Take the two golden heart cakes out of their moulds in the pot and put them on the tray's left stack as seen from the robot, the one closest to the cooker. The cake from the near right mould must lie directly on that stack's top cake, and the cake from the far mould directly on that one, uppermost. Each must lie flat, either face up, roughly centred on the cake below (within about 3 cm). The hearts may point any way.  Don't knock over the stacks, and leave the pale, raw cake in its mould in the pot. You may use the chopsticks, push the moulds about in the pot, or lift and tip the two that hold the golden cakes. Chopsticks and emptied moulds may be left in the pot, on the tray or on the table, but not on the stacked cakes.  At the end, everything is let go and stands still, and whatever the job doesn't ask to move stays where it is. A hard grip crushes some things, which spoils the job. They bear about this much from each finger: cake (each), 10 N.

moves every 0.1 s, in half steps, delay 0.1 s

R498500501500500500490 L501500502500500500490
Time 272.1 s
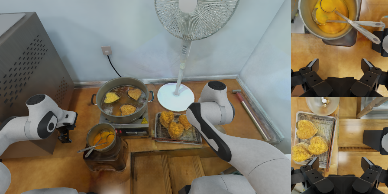C551 R568688354501600501508501400085e576606235 L385690340501600500507500400085e392606221

R495500504500498500490 L504500503500498500490
R482500513501496502479 L510500511500494500479
R467500525503492501486 L518500518498490501486
R439502545504486505475 L534502535497480499475
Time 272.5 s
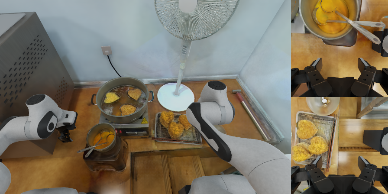C551 R567688355501600501509501400068e577606236 L385690340501600501508501400068e392606222

R415504563505480506484 L548504548495474498484
R392506581505476506472 L563506565495466498472
R379508594505472506479 L570508575492462497480
R371510602505470506475 L575510582492458497475
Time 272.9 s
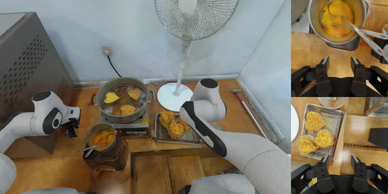C551 R556687362499600506517506402040e577603242 L391689345500600500521500402039e393604227

R367512606506468508484 L577510585492456497485
R366512609506468508473 L577510587491456495473
R366512609506468508480 L576510588491454495481
R366510609506468508484 L573508587491454495484
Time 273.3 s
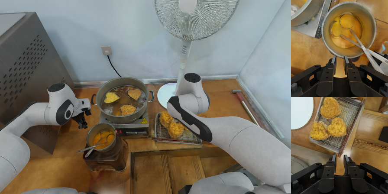C551 R538687375495599511532512406011e575599256 L402689355501600498540498409011e394600239

R366510609506468508493 L571508588491454495493
R364510610507466510495 L573510587491454495495
R364510610507466510500 L574510589491454495500
R362510611507468510500 L576510588491454495500
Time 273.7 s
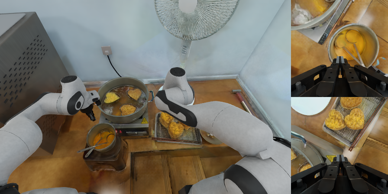C551 R519687389489598515545518413001e571597273 L412689366502600496560496420001e395598252

R362510611507468510500 L575510586491456495500
R360516610507468510499 L575514586491456495499
R358522611507468510499 L574520584489456496499
R359542612507468510499 L574536584489454496499
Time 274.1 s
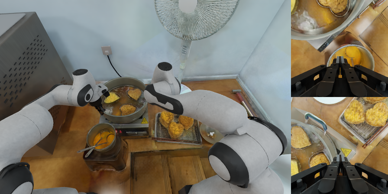C551 R501687403483597517557524422001e565600289 L422690377505600495576493435001e395598266

R360556614509468509499 L572552585489454496499
R363580612509468509499 L569574584490456498499
R367598611510468506499 L568592585491460500499
R382612601509472505499 L561606577492464502499
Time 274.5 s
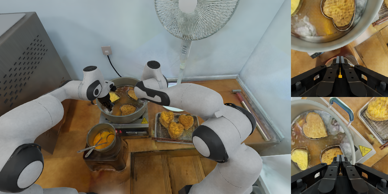C551 R484692414477596518566529431001e558605304 L431694386508599493587489452001e395600278

R393620591509476505499 L558614570494468501499
R417612576507480505499 L545608556496476500499
R432600562506484504499 L535600545496482502499
R455576546506488504499 L520578533498488501499
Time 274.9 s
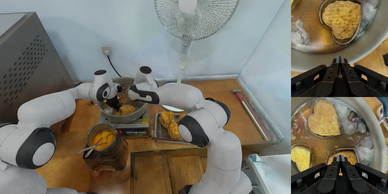C551 R469711426473595518574532440001e550618321 L440711395510599491594487468001e396606294

R467554533505492502499 L512560525499492503499
R478532524505494502499 L505538520
R484516517505496502499 L503522516
R486506513 L502512514
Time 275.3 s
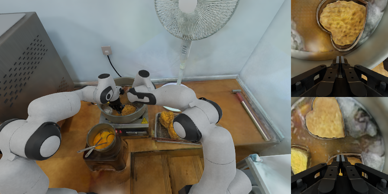C551 R466720430471594517575533443001e547624326 L442719397511599489595486472001e396609300

R487504511 L502510513
R487504511 L501510511
R488504508 L500512509
R490506507 L500510509
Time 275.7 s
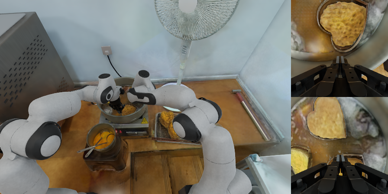C551 R465720430471594518575534443001e547625327 L442719398510599490595487472001e396609301

R494506505 L501508506
R495504504 L500504504
hold
hold
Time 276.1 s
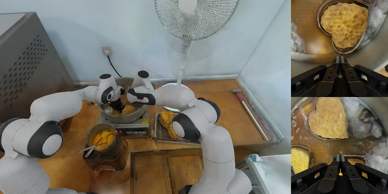C551 R464721431470594519575535444001e547626328 L442721399510599490595488472001e396610302

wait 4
R503502496 L499502498
R501504497 L499504498
R500514496 L499514498
R498524492 L500526500
R497538490501498502499 L498542501
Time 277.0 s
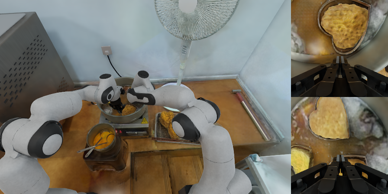C551 R464721431470594519575535445001e546626328 L442721399510599490595488472001e396611303

R496550487 L498556501
R497554484503496501499 L497562499
R498554483 L498562496500498500499
R499544485503496501499 L497550495
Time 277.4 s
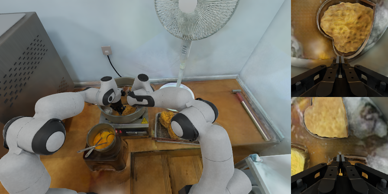C551 R462728430469593519576536446001e546628329 L442728400510599490595488472001e397613306

R500532487 L497540495
R502520490 L497524495
R505510491 L497514495
R505504493 L497508493
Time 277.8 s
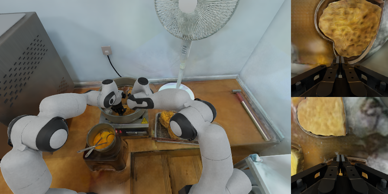C551 R462733429469593519576537447001e545630330 L442734400510599490595488473001e397615308

R505502493 L497504493
R505502493 L497504493
R505502493 L497504493
R505502493 L497504493
R506500495 L497502493
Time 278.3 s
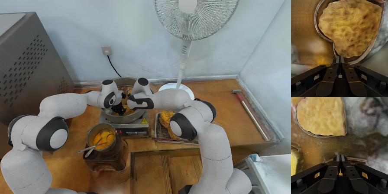C551 R462733429469593520576537447001e545630330 L442734400510599490596488473001e397615308

R505498496 L497502493
R505496497 L495500494
R505494497 L495500494
R504494498 L497500495
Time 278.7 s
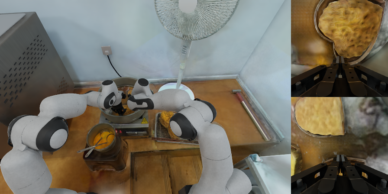C551 R462734428469593520577537447001e545630330 L442734400510599491596488473001e397615308

R504496498 L497500495
hold
hold
hold
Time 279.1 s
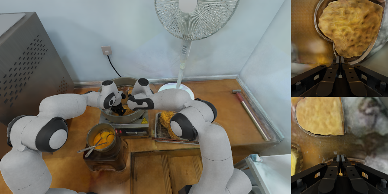C551 R462733428469593520577537447001e545629330 L442734399510599491596488473001e397614308

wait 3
R497504499 L500502500
R496508497 L500506500
R494510492 L502508504
R489514486 L503512507
R487510486 L505510511
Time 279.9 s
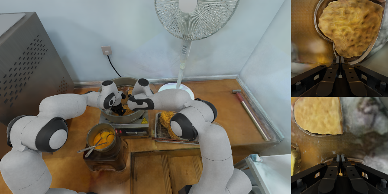C551 R462734427469593519577537447001e545629330 L442734399510599491596488473001e397614308

R487508486 L506510513
R491504486 L509508518
R497504484 L510506522
R499500480 L512500521
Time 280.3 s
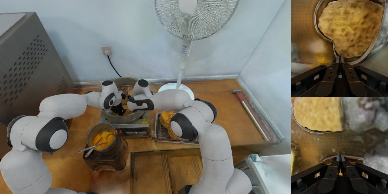C551 R461734426468593520577537448001e545629330 L442735399509599491596489473001e397614308

R501496475 L514494520
R501478471 L514472515
R501458466 L514448511
R497426466 L514412506
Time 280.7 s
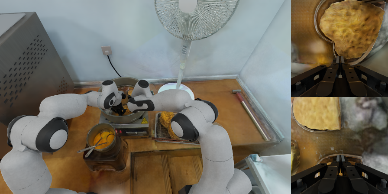C551 R462733425469593520577537448001e546627328 L442734399509599491596489473001e397614307

R493398468 L517380503
R499378476496502502499 L524358499498496496499
R510370484494502501499 L532350498499494494499
R528378493492498502499 L555364500502492490499
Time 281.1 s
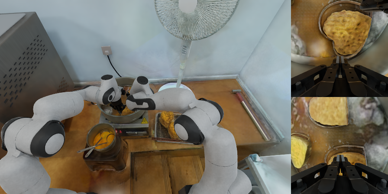C551 R461719422467592522578539450001e548621323 L442720400507599492596491473001e398611302

R539390503489494501499 L575380504504488489499
R558416510487486502499 L603412511507484488499
R570436515487482504499 L623436516508480485499
R584462517485476505499 L642464523510478484499
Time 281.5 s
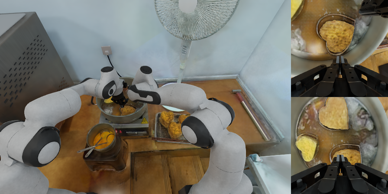C551 R468703423467593519579538452001e553615318 L451704401509600498597490479001e399607296

R593478518484474508499 L652482531514476482499
R597488518484472508499 L656494534515474481499
R597492518484472508499 L655502536516472483499
R594492519486470507499 L651502538516472488499
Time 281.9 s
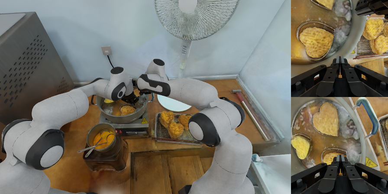C551 R484700426464593509584536460001e560613318 L471701402515599508598486490001e404608297

R590492521486470507499 L650498539515472490499
R589492524488470508499 L651494541514472491499
R588496526488470508499 L651492543512472492499
R592500529491470509499 L652496544510472493499
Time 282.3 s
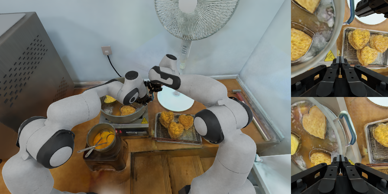C551 R502699428464593500589535471001e566613320 L492701403517597518598483503001e411612300

R596502529491470509499 L656500547508472494499
R597512527493470508499 L654512548505472496499
R598522524493472508499 L650526550501472497499
R588546526495474507499 L633548547499474498499
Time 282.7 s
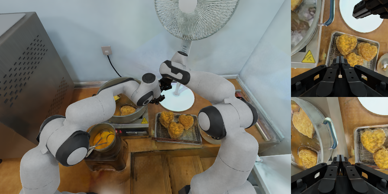C551 R520700431463593492592535483001e572615323 L514701404516596524597480515001e422620305

R580568528494476505499 L619568545500476500499
R560596529495482504499 L594592539498480501499
R544616528495484503499 L574606533498484501499
R525630524496488502499 L549616532499488498499
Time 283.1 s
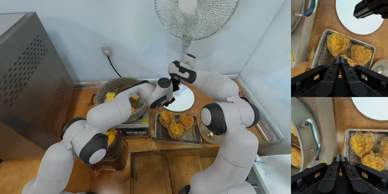C551 R533710433463592487593537492001e576619327 L530712406513596526595480525001e434634310

R511636523498492501499 L530620530499492498499
R501638520 L520620533501496497499
R498638514 L517620530
R496638515 L517620527502498495499
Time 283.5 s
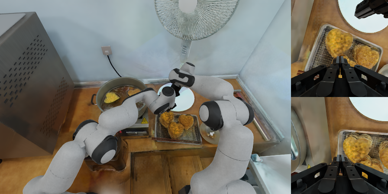C551 R536730434463591484593537495001e578626334 L533731407511596525594482528001e440645313

R496638515 L518622524504498494499
R498630519 L518616523504498494499
R498624523 L516608523503498496499
R498606523 L516590523
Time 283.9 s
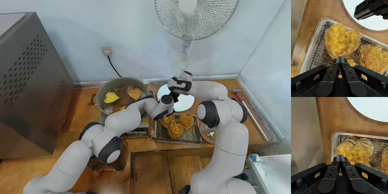C551 R536749433462591484593538495001e579634340 L533751407511596524594482528001e443655316

R498590528 L514572524505496496499
R497568526 L514550524504496494499
R497552526 L511536523504496494499
R497536521 L510518522504498494499
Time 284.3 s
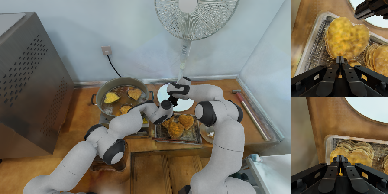C551 R536761433462591483592538495001e579640344 L533763407511596524594482528001e444662317

R499524521 L510508520503498496499
R499518521 L510502515
R499514521 L509498514
R498514528 L509498500
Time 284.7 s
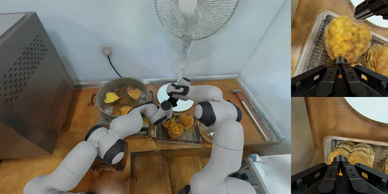C551 R536763434462591484592538495001e579642345 L533765407511596525594482528001e445664317

R499516534 L509498487
R499512538 L507494477
R499508538 L503490470
R498494532 L499474476
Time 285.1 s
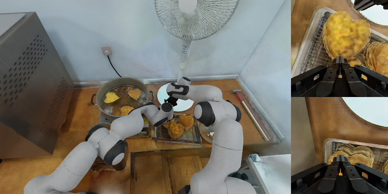C551 R536762436462591485592538496001e579643345 L535765405512596525594481528001e445663316

R499480525 L496460487
R499478516 L494458496
R499482512 L492464502
R498488505 L490476503
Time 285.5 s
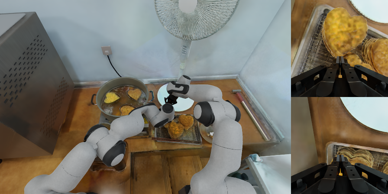C551 R536759439462591486592538497001e578643345 L537762402512596526594480528001e446659314

R499494503 L491486500
L491492500
L492494502
L494492501
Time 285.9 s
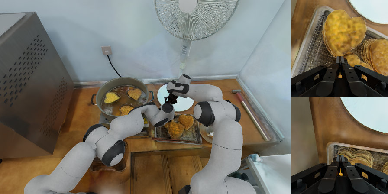C551 R536759440462591486592538497001e578643345 L536761402512596526594481528001e445658314

L495492503
L495492503
R499502503 L496494502
R499504503 L496496502
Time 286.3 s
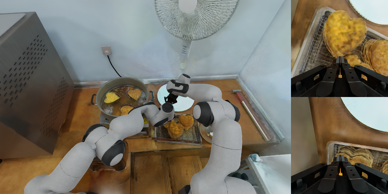C551 R536758439463591485593537497001e578643345 L536760402512596526594481528001e445657314

R499506503
R501506502
R501506502
R501504502
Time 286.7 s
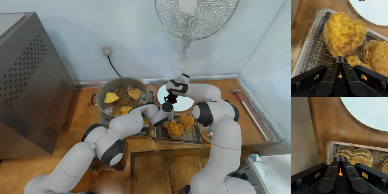C551 R536758440463592484593536496001e577644345 L535760402512596526594481529001e445657314

hold
L503500496
L503500496
L503500496
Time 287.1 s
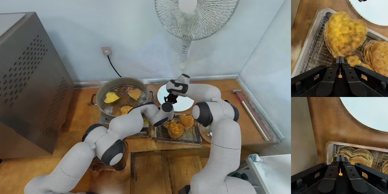C551 R536758440463592484593537496001e577644346 L535760402512596526594481529001e445657314

L504500498
R498494501 L504496498
R497490499 L502490499
R499462498 L500462500
R499436498 L500434500
R498394496501502502499 L497396499
